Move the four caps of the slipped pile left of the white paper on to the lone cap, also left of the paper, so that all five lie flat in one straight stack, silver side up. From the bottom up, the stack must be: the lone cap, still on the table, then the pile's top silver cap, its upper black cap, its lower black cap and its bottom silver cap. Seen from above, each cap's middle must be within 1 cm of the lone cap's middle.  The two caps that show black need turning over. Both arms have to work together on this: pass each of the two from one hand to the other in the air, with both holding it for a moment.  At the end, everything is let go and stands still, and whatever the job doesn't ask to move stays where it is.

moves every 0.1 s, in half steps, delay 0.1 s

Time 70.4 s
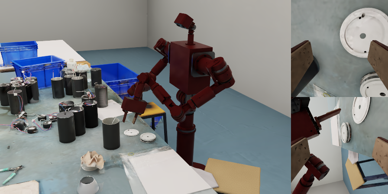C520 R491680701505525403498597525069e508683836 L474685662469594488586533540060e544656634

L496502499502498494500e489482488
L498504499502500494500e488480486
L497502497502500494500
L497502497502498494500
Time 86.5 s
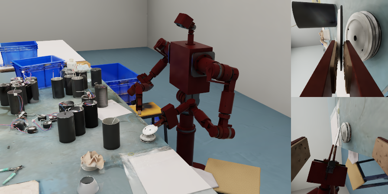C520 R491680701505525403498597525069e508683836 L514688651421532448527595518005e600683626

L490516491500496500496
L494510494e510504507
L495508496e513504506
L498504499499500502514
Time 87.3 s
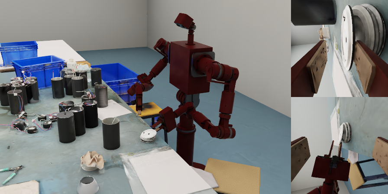C520 R491680701505525403498597525069e508683836 L512690649421529446524596517032e601683626

L498494499496500505514
L498492499498500506517
L498492499499500504514e510502503
L497492497497500501513e509502505
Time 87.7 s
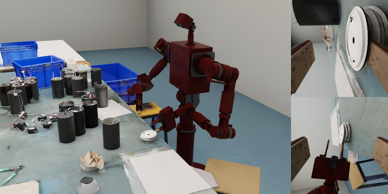C520 R491680701505525403498597525069e508683836 L512688649420525446520597515060e601683626

L497492497500500500510
L495496496
L491500495
L493500496
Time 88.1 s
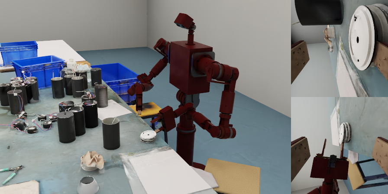C520 R491680701505525403498597525069e508683836 L511687648420525446520597514069e602684626

hold
L501500503
L505500504
L512500508
L519500512
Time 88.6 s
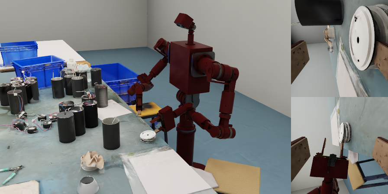C520 R491680701505525403498597525069e508683836 L511688648420525446520597514070e602684626

L521498515e522506517
L521494515e522506517
L514496509
L512494508
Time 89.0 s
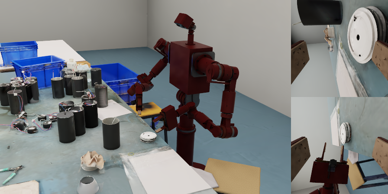C520 R491680701505525403498597525069e508683836 L515687651420525446520597514070e605684629

L515488511
L519484508
L520482502
L521480500
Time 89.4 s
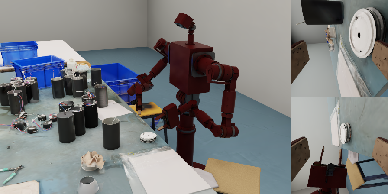C520 R491680701505525403498597525069e508683836 L518684652420525446520597514070e607685630

L513488500
L509488497e521502506
L513480493e525500506
L516478495
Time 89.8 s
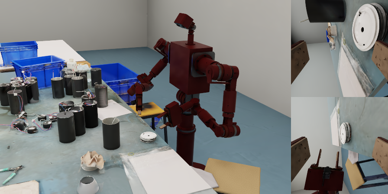C520 R491680701505525403498597525069e508683836 L522680651420525446521597514070e610685631

L512486495
L503496499
hold
hold
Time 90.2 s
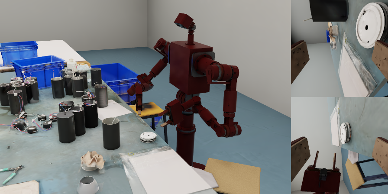C520 R491680701505525403498597525069e508683836 L522678651419525446520597515070e611685631

hold
hold
hold
hold
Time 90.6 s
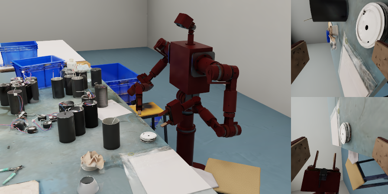C520 R491680701505525403498597525069e508683836 L522678651419525446520597515070e611685631

hold
hold
hold
hold
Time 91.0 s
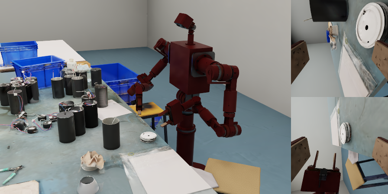C520 R491680701505525403498597525069e508683836 L522678651419525446520597515070e611685631

hold
hold
hold
hold
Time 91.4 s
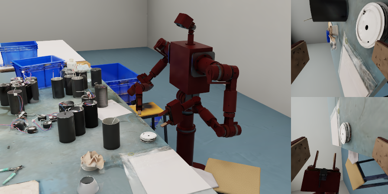C520 R491680701505525403498597525069e508683836 L522678651419525446520597515070e611685631

done
